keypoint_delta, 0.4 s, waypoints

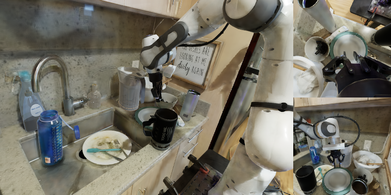R 124 379 816, 31 95 2, -32 13 -94, 36. Camera 687, 6 42 90, 99 -13 0

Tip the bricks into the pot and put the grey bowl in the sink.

R563530569457493550426507582
